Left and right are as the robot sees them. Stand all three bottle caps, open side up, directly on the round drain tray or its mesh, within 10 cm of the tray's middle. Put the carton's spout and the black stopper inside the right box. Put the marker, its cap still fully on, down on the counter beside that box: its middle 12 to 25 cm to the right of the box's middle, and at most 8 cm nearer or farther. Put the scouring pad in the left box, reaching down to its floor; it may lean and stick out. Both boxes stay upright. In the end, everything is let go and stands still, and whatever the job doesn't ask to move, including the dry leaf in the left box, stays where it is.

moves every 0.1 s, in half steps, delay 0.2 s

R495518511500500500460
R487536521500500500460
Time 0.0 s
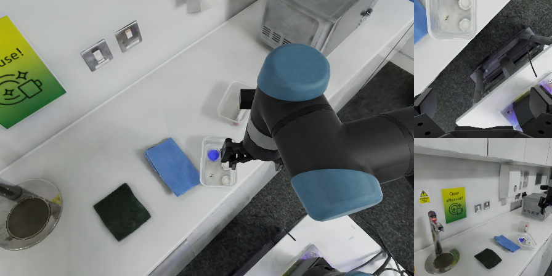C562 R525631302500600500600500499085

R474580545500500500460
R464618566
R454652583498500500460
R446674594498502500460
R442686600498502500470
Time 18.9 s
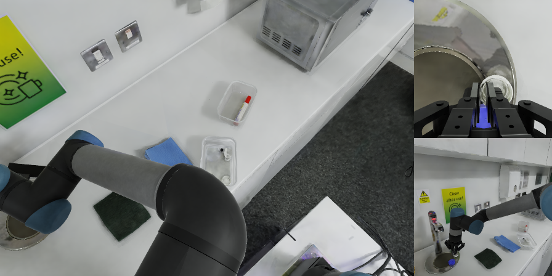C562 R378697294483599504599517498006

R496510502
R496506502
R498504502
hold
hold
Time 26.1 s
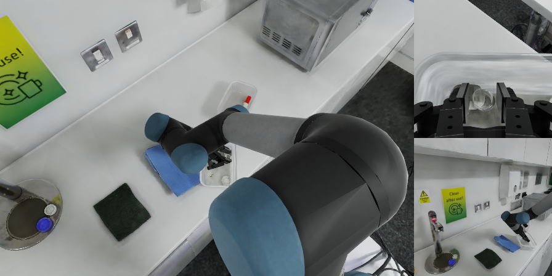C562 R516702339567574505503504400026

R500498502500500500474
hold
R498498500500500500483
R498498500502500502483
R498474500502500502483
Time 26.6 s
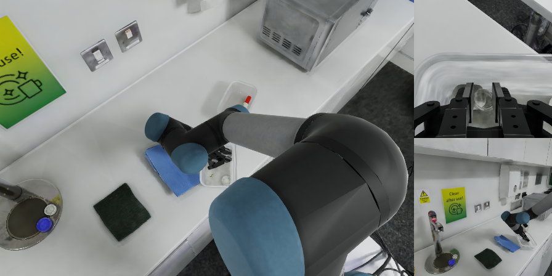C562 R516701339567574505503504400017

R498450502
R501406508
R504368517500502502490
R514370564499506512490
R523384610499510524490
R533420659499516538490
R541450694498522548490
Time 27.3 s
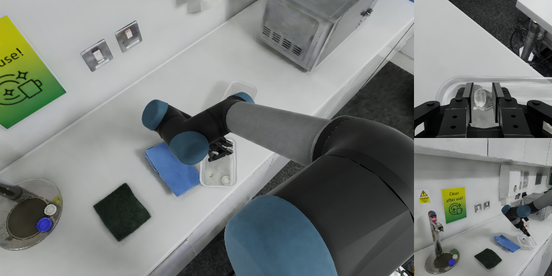C562 R517688342566575504502504400017

R546474717499526556490
R549488730499526560490
R548508721500524552490
R545524711501520544490
R536536668500512530490
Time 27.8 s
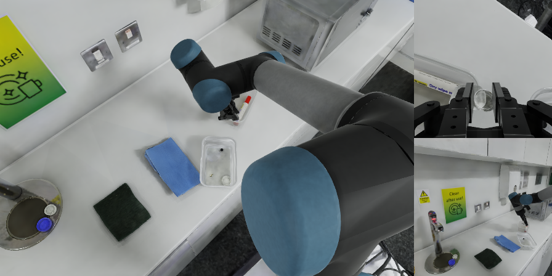C562 R522681370546589497490502401017

R529542626500508518490
R518534581501504510490
R511526546
R505516525
R503510512
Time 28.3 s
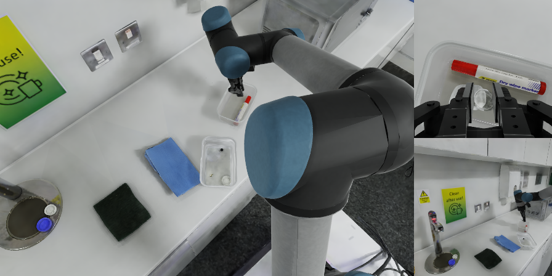C562 R527685394531595494483500401017

R501506506
R500504504
hold
hold
hold
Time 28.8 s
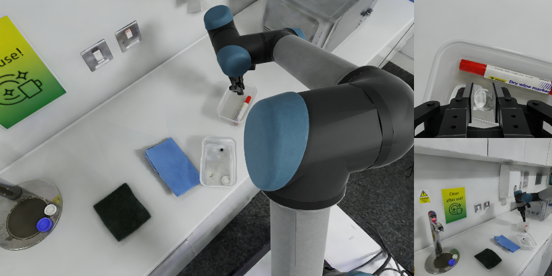C562 R528686396531595495483500402017

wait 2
R498518500
R496536503
R496560503
R494580503
R494576501
R496568500
R496550498
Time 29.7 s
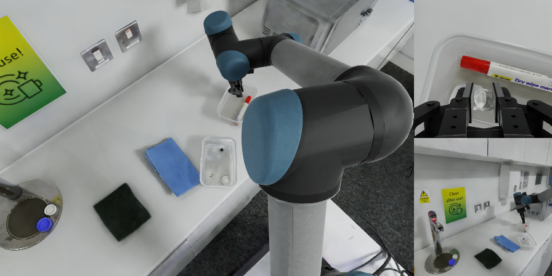C562 R527692397530595495483500402017

R498536496
R498524496
R498516496
R498510496
R498506496
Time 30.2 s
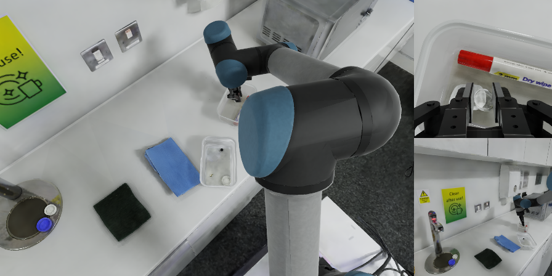C562 R527699397530595495483500402017

R499504494
R498504496
R498502496
hold
hold
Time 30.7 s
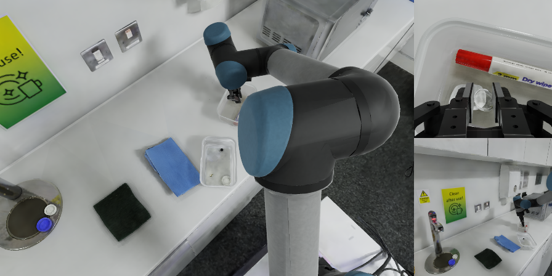C562 R527700397531595495483500402017

R500498500500498500514
R500498500500498500508
R500498502500498500508
R500496502500500500508
hold
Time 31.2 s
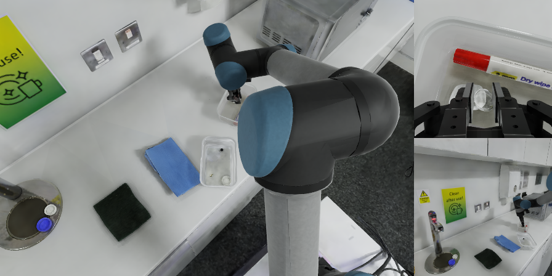C562 R527701397531595494483500401020

hold
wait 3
R500474500
R500450500
R496412485500490502500
R491382471498480504500
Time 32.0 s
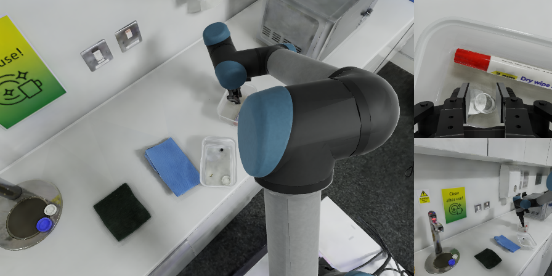C562 R527700397531595494483500401025

R480388433493440509500
R470406402488404515500
R463438377483372520500
R456464362481352524500
R455482356479340526500
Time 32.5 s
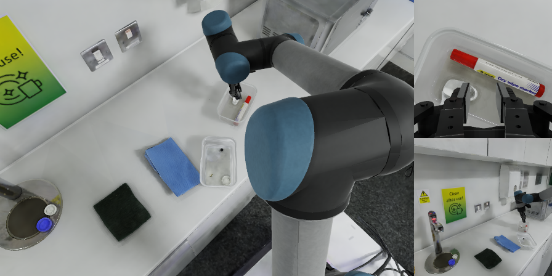C562 R525685390528596498503497400025

R453492353479334528500
R454500351479330528500
R454504349479330528500
R454516347481348526500
R452526345483366522500
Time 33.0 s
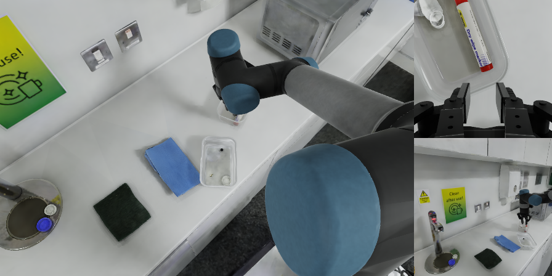C562 R519682370513599504576492435025

R462536368488406517500
R469540393493440511500
R480532429497466506500
R487522456500482504500
R493514475500492502500
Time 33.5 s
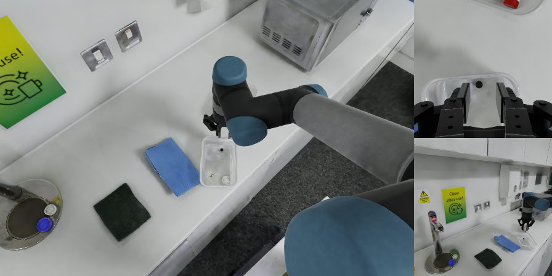C562 R512686349501600500600499492025

R495508487
R499504492
R498502496
hold
hold
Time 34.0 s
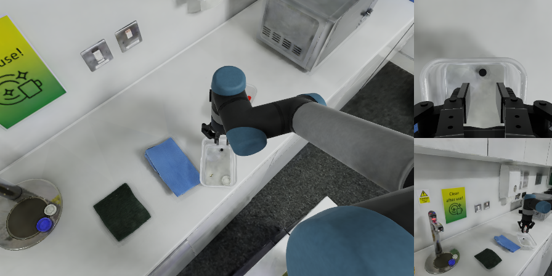C562 R511688346500600500600500497025

hold
R500520500500500500491
R500540500500500500491
R500566500500500500491
R500590498
R500586498
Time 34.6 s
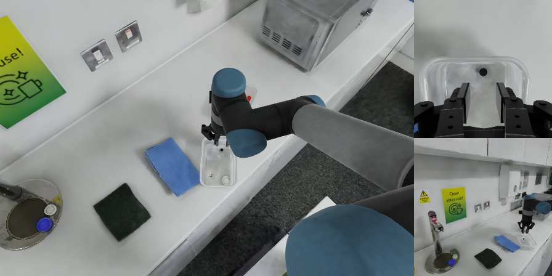C562 R511690345500600500600500497021

R502576498
R502558498
R502542500
R502528500
R502518500
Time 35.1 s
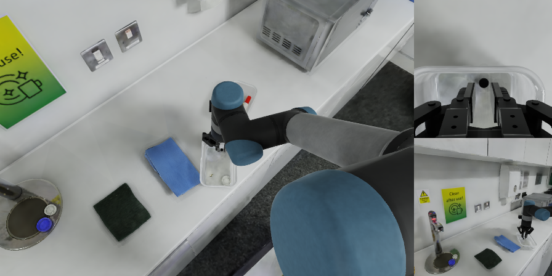C562 R511700345500600501600500497016

R500512500
R500508500
R500506500
hold
hold
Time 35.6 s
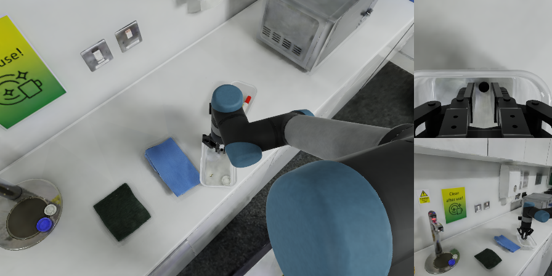C562 R511703345500600500600500497016

hold
hold
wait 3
R500496500500500500484
R502496500500500500484
R502496500500500500484
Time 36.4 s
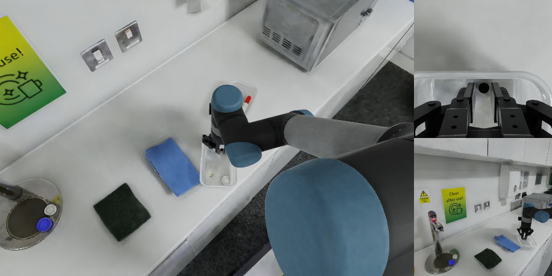C562 R511703345500600500600500497016

hold
R500498500500500500493
R500498500500500500492
R500500500500500500492
R500478500
R500458500
R501416506
R503380510500502500492
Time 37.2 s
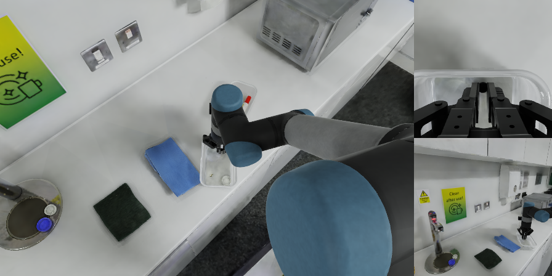C562 R511702345500600500600500497008

R512376550500518500492
R522384585500532500492
R534418633500552500492
R542450668500566500492
R545488675500564500492
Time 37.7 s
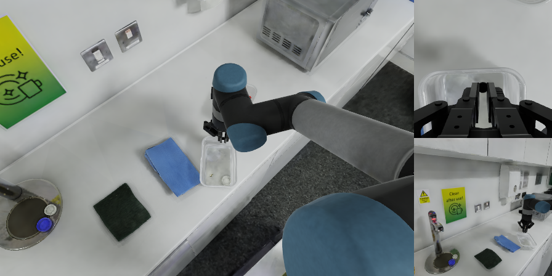C562 R512687350500600500600500491008

R544516671500558500492
R536534635500540500492
R528542602500526500492
R518536565498514500492
R512528538498508500492
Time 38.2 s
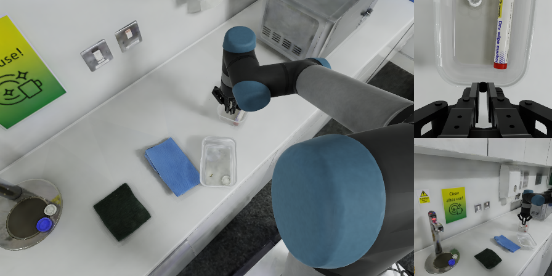C562 R518684374500600501593500463008

R506520519
R503514508
R502510502
R500508500
R500508500
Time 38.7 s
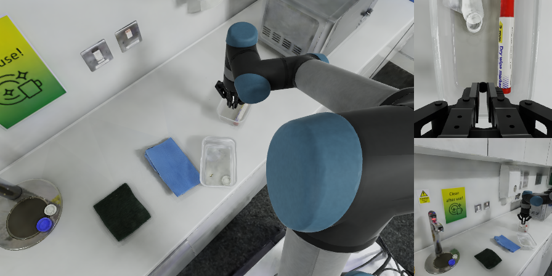C562 R520687380500600500591500458008

R500506500
hold
hold
hold
hold
